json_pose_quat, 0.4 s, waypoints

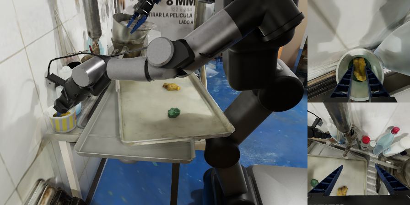R 443 -269 457, 57 24 -78, 37 -93 0, 101. L 645 137 225, 64 -17 -75, -26 -97 0, 30. Camera 190 879 748, 11 -85 -51, -99 -12 0
{"right": {"position": [0.443, -0.269, 0.457], "rotation": [0.065, -0.927, -0.180, -0.322], "gripper": 0.101}, "left": {"position": [0.645, 0.137, 0.225], "rotation": [0.045, 0.927, -0.122, 0.351], "gripper": 0.030}}

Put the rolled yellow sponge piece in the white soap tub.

{"right": {"rotation": [0.065, -0.928, -0.179, -0.321]}, "left": {"position": [0.646, 0.136, 0.225], "rotation": [0.044, 0.926, -0.123, 0.355], "gripper": 0.043}}
